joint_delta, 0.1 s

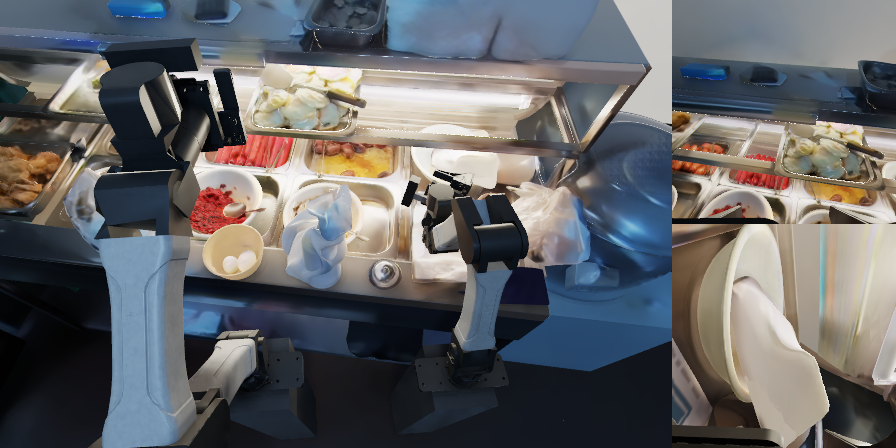R joints 2 116 44 61 30 -80, 467 -324 52, 87 -46 -16, 11 -14 98, 70. L joints -1 56 86 -42 1 -1, 286 224 472, 98 0 -21, 0 -100 2, 74. Camera -164 47 842, 55 -1 -83, -4 -100 -2

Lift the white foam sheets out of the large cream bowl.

R496460474471557531499
